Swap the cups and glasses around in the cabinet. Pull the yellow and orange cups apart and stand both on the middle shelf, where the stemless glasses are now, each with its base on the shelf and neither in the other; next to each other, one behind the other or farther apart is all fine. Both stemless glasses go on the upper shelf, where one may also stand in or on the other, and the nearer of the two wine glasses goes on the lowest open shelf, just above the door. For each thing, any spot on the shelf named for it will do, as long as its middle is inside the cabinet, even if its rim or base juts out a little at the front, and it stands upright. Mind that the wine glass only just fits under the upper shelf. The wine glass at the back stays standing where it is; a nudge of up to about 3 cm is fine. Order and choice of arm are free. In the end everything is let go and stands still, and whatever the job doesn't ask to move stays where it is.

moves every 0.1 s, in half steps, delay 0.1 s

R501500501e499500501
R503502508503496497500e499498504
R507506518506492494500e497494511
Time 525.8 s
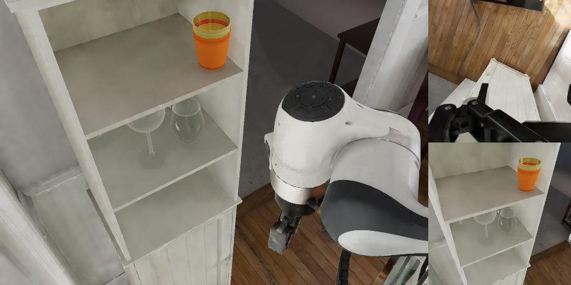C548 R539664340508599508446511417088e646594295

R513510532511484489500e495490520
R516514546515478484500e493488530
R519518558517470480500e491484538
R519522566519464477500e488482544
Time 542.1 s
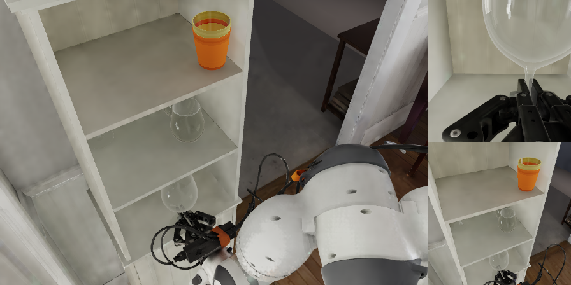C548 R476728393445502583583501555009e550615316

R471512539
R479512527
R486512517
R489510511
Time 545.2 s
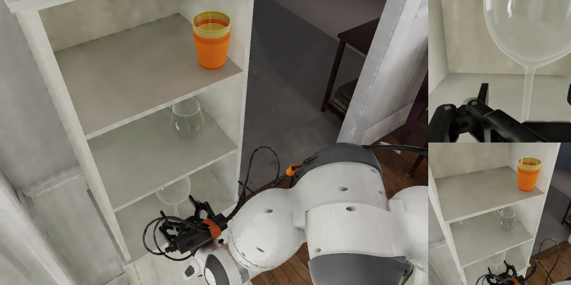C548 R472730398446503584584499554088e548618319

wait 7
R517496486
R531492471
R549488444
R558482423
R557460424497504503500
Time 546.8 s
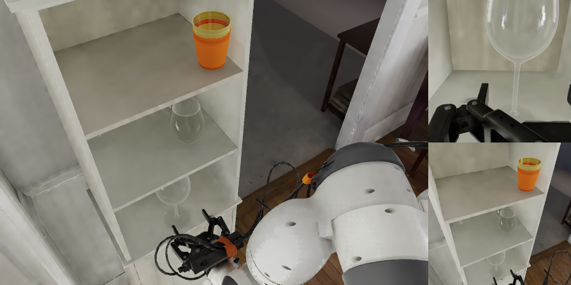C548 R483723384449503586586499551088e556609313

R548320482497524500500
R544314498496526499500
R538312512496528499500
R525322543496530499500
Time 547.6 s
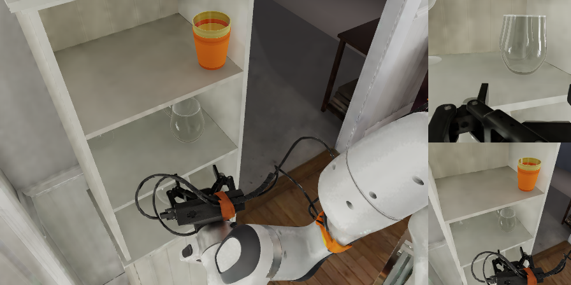C548 R490675390474504596597500526088e590587322

R478420568499520499500
R479454541499512499500
R483478526499506499500
R486492514
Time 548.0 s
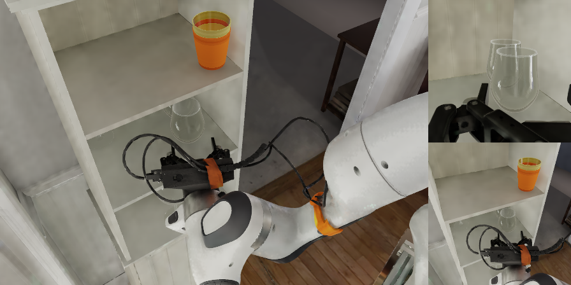C548 R489663399484505599599500516088e593586324

R487498513
R489498511
R487498513
R487498510
R487500507
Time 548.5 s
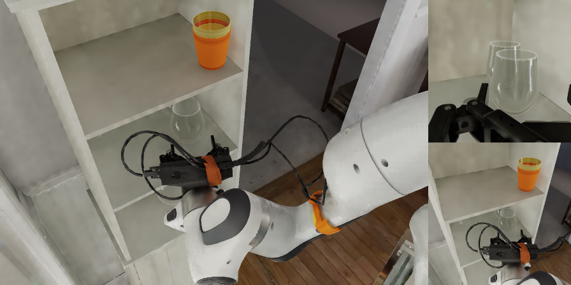C548 R488663400485505599599500516088e593586324

R490504504
R494504503
R497504500
hold
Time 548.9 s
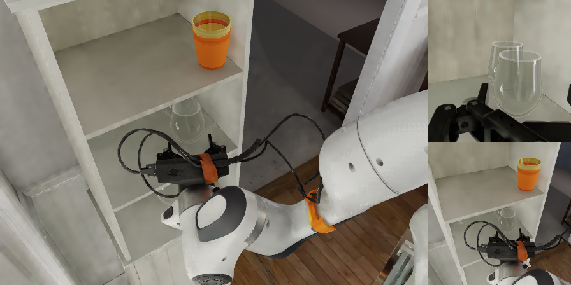C548 R487663400485505599599500515088e592586324

hold
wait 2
R502498518499496501500
R501498537500490500500
R497496567500484500500
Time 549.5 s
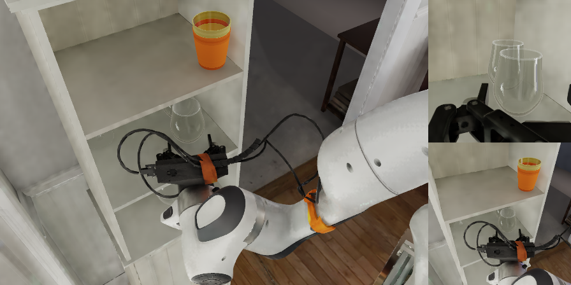C548 R487663401484506599599499516088e591587324

R494492589501478501500
R493492591500482503500
R490490579501488504500
R485490561500492506500
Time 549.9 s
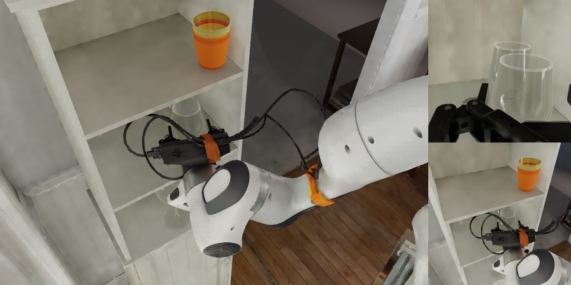C548 R486664414478507597597498522088e592587327

R479492547503494506500
R478498543503494506500
R478502543504494504500
R481502531504494504500
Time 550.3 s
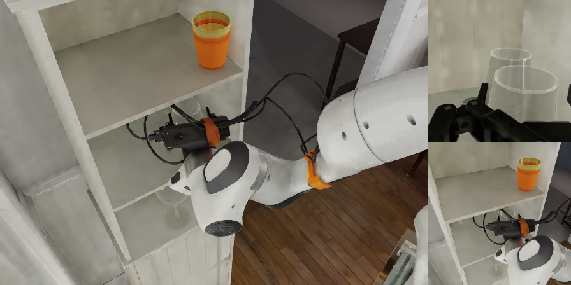C548 R485662422477507597597498523088e591587329

R485502519504496504500
R486500506503496506500
R489500500501496504500
R490500499501496504500
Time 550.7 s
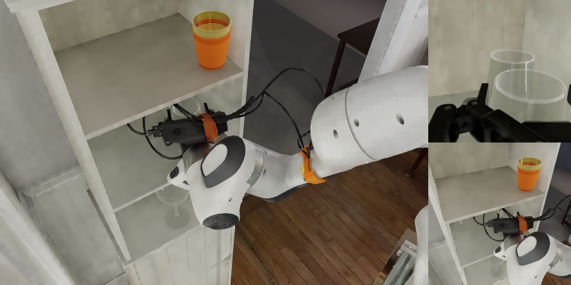C548 R484663426477507597597498523088e589588329

R493500499501496504500
R493500499503496503500
R496500499
hold
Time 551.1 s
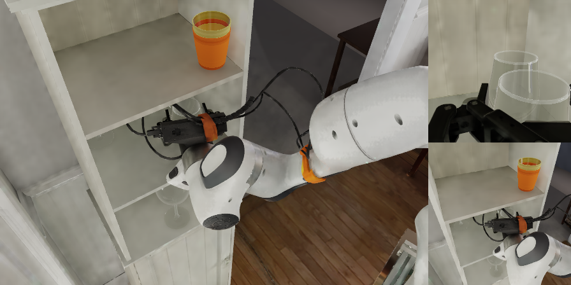C548 R483663425475506597597499525088e589588329

hold
hold
hold
hold
R503500500500500500460
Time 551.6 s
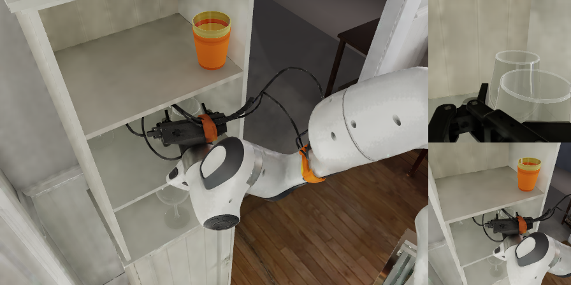C548 R483663426475506597597500525088e588588329

R503500500500500500460
R503500500500500500460
R501500499500500500460
R501500499500500500460
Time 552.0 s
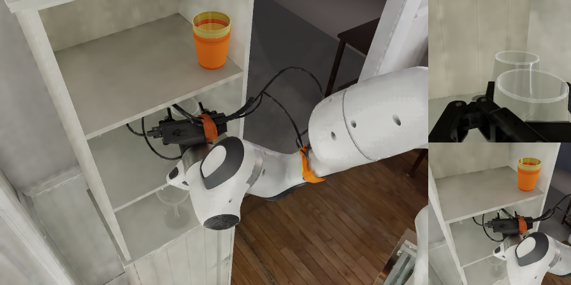C548 R483663426475505597597500525075e588588329

R501500499500500500460
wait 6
R504482493
R505464486
R514450460
R523438436
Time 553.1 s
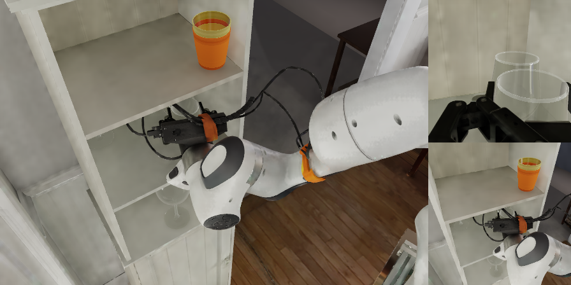C548 R483662425474505597597500526075e590588329

R539430393500498497490
R557426363500498497490
R571424341500496497490
R581422330
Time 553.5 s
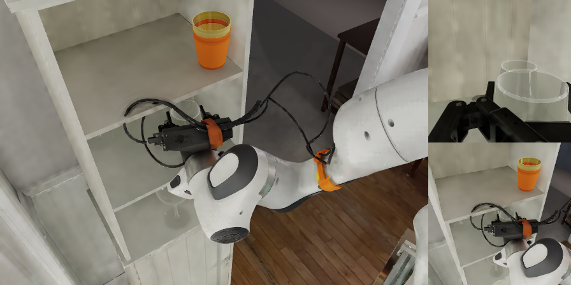C548 R484654412471504596596501528075e600585328

R575406348499496496490
R567390367498496493490
R548360407498494493490
R530338437499494496490
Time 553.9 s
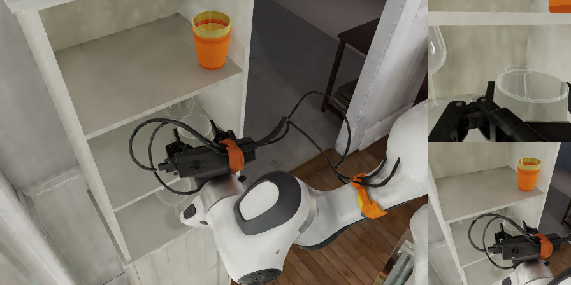C548 R491642389467504594594502533075e618584329

R516326463499494496490
R505322474497496494490
R491322478497494494490
R478324476496492493490
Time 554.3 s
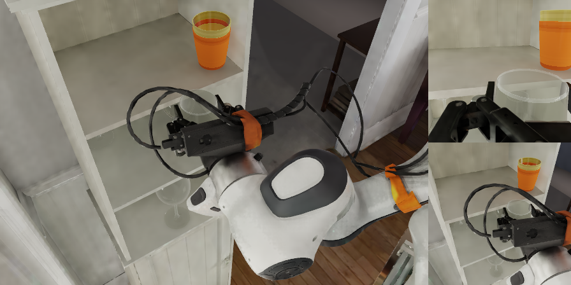C548 R493617382464503593593502536075e632586332

R463350492496490493490
R453372508496492493490
R437416542496494493490
R422452572496496493490
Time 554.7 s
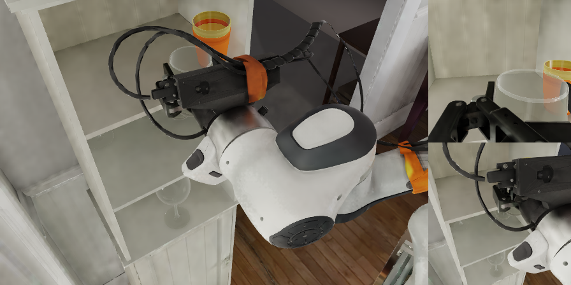C548 R490595382459502591591502541075e635587333

R407486596497498492490
R398504610500500492490
R391510615501500493490
R390510616
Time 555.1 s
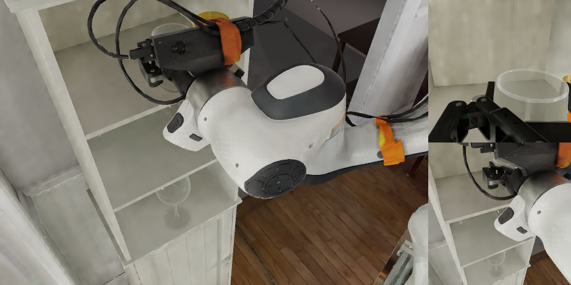C548 R481594395458506590591502542075e628585333

R390506616
R389504618
R398508602507502501490
R407512588507502501490
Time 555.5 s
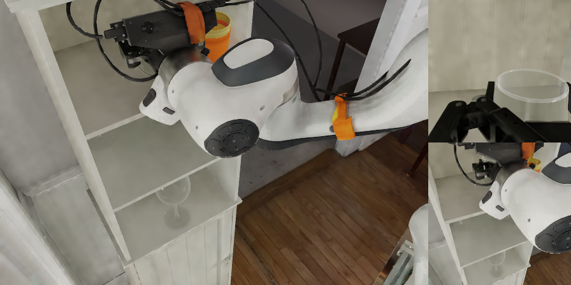C548 R469598413458508590591500542075e613584332

R425514561506500503490
R440514539
R455504520
R469504509
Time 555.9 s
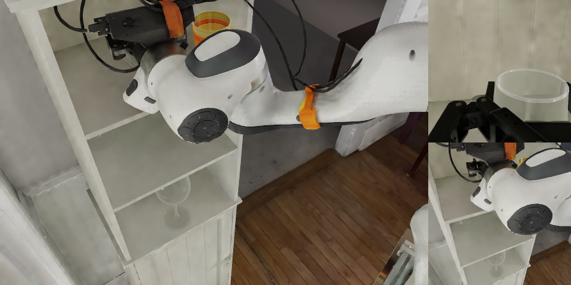C548 R462601423459506591591500541075e601585331

R475504503
R479504499
R480504500
R480504500
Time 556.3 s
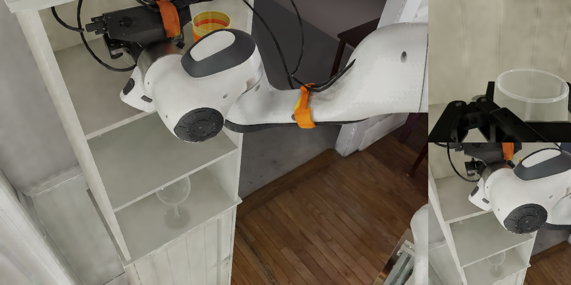C548 R461601424459505591591500541075e599585331

R482504499
R487504499
R492504500
R497504500
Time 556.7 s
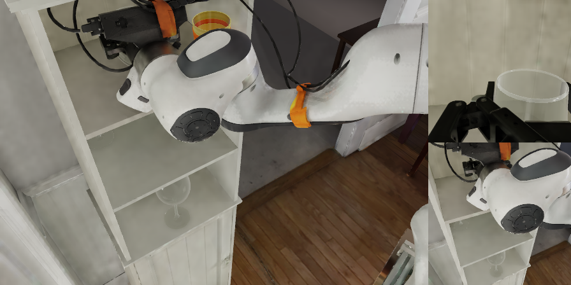C548 R458601424458505591591500542075e597586330

R500504500
R503504500
R504504499
R504504499
R504504499
R504504499
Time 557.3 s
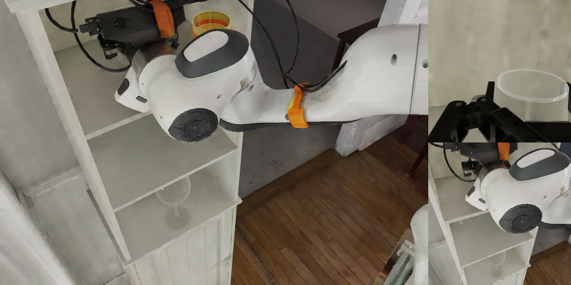C548 R458601424458505591591500542075e596586330

R504504499
R504504499
R503504497
R503504497499500499514
R503504497499500499513
R503504497500500497513
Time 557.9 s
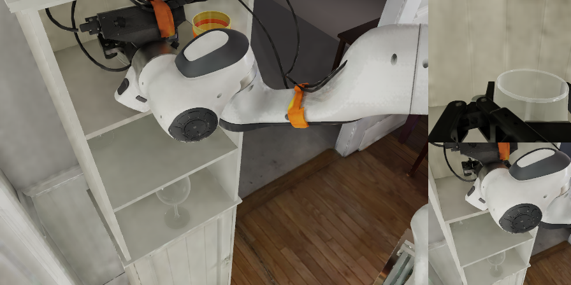C548 R458601424458505591591501542078e596586330

R501500499501500499507
R501490499
R501486499
R501486499
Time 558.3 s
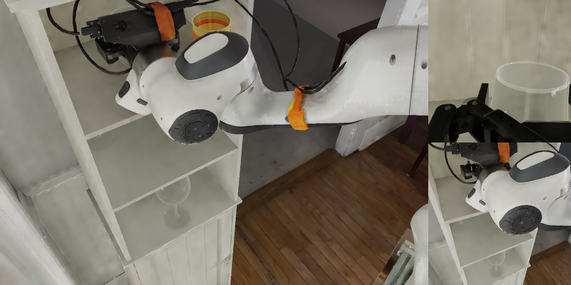C548 R458603424458507591591500542088e596586330

R501486499
R501486499
R500488500
R499492499
R499494499
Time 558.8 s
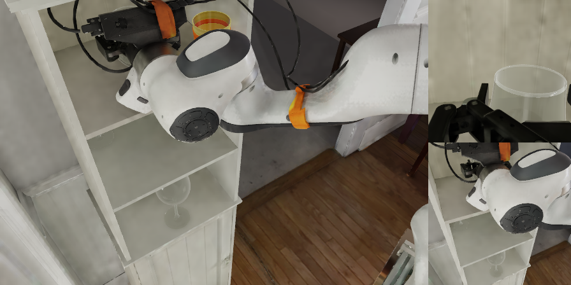C548 R458602424458506591591501542088e597586330

hold
R511496486
R524494473
R536496449
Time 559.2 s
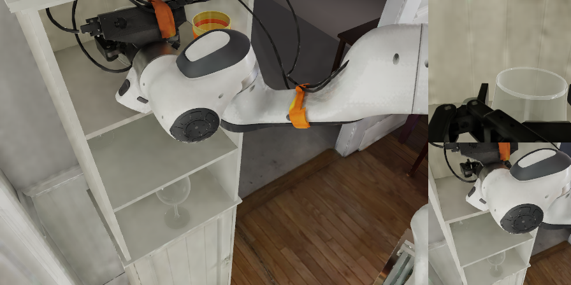C548 R458601423458506590591500542088e597586330

R546500430
R564504417499508499500
R581506414499516499500
R599508424499528499500
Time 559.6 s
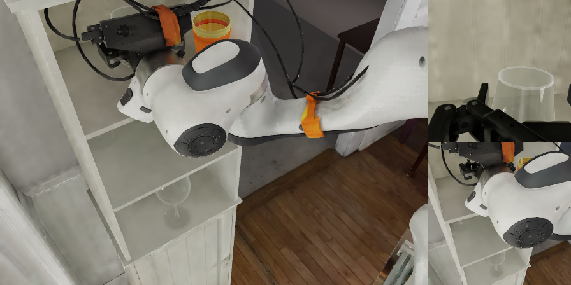C548 R462598414460503592592500540088e604584330

R612512436499538499500
R622516446497548500500
R625516449499554499500
R622516451499554499500
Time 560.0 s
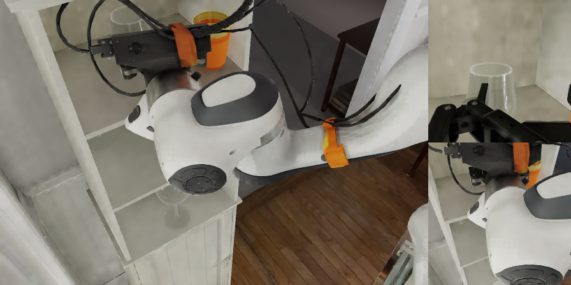C548 R477596404479501598598500521088e610584329

R615516453499552499500
R593516465499544499500
R572516475499534499500
R542518488499522499500
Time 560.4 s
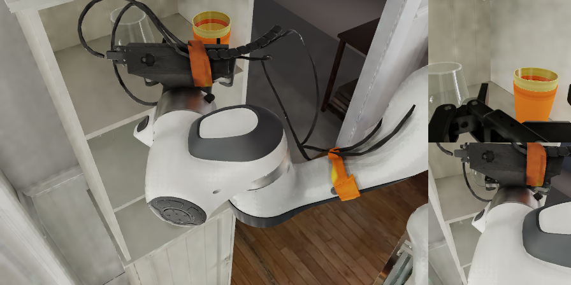C548 R494596396503499600600500497088e610583327

R520518497497514500500
R507518501497508500500
R501518501497506500500
R500516500
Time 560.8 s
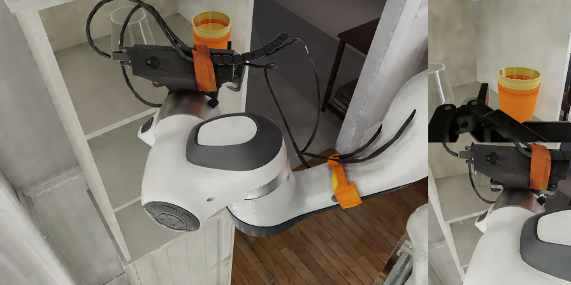C548 R498596395509499600600500491088e610583327

R499516501
R499514501
R497508500
R497502503
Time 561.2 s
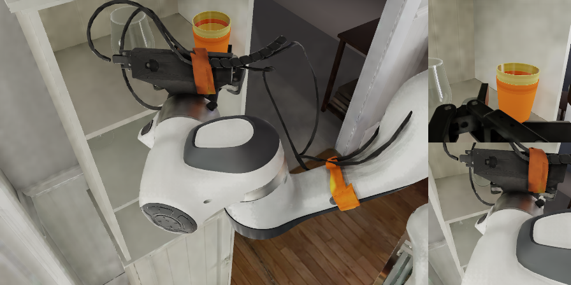C548 R498598395511500599599498489088e609583326

hold
hold
hold
hold
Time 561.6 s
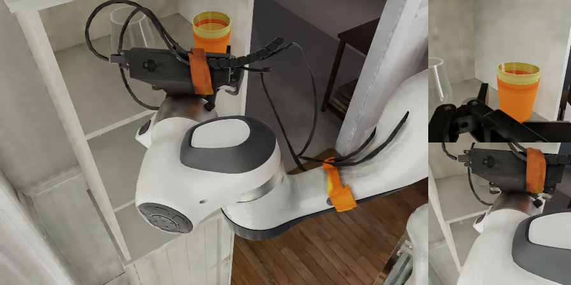C548 R497598395511500599599499489088e608583326

hold
hold
hold
hold
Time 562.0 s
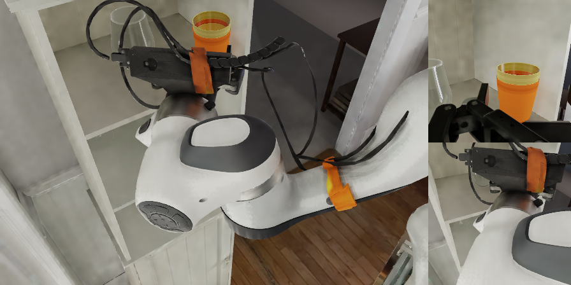C548 R498598395512500599599500488088e608583326

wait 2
R500502517
R502502535
R502502566
R501500590
R501496593
R501490588503494500500
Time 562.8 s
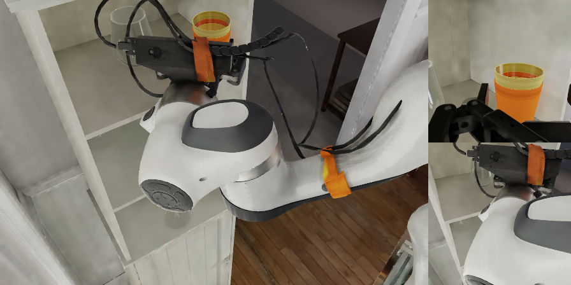C548 R499599405514502599599500486088e608584327

R498488568503494500500
R497488555503494500500
R495488545503494500500
R495488543504494499500
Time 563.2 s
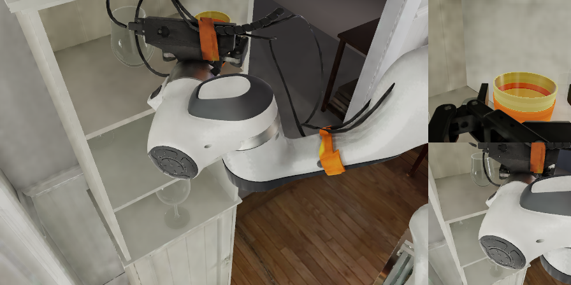C548 R501599415514502599599500486088e609584329

R493488530504494499500
R492490517504494499500
R489490506504494499500
R487490502504492499500
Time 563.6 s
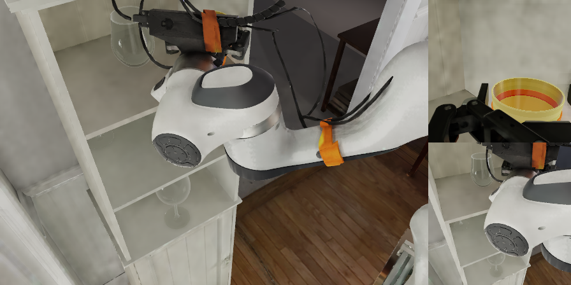C548 R502599420514502599599500486088e609584329

R489488500504494499500
R489490500504494499500
R493492502503494497500
R496496501
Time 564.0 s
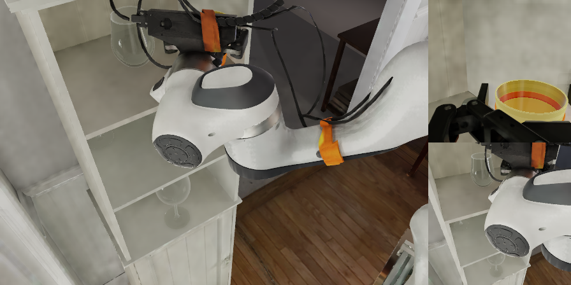C548 R500598420512501599599500488088e609584329

hold
hold
R506500500
R504502499
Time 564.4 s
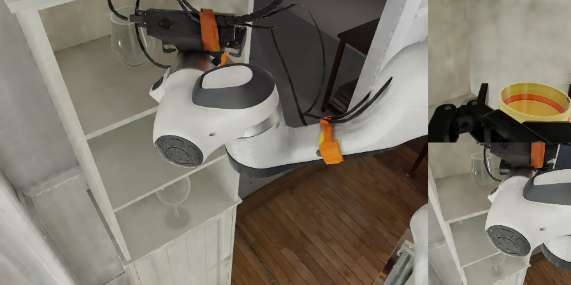C548 R500598421511500599599500489088e609584329

R504502499
R504502499
R504500499
hold
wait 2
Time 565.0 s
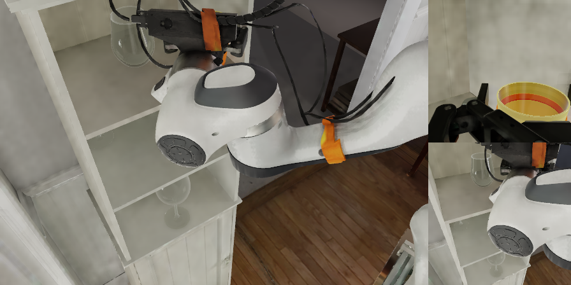C548 R500598421511500599599500489088e610584330

hold
hold
hold
R499500499501502501460
R499500499501502501460
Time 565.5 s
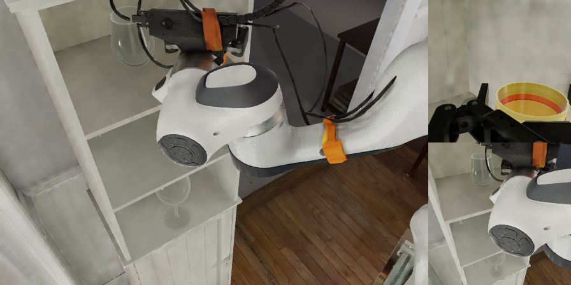C548 R500598421510500599599499490086e610584330

R499500499501502501460
R499500499501502501460
R499500499501502501460
R499500499501502501460
